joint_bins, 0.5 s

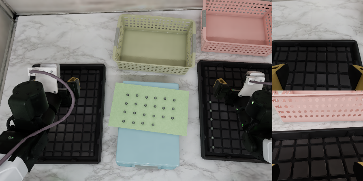R joints 4 89 20 42 9 4, 375 -314 66, 88 -12 -46, -13 -99 1, 93. L joints -9 70 37 -1 -10 -2, 367 271 151, 83 3 -56, -1 -100 -6, 74. Camera 145 32 694, 32 0 -95, -3 -100 -1

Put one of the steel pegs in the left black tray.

128 128 128 128 128 128 255 84 148 181 37 127 122 155
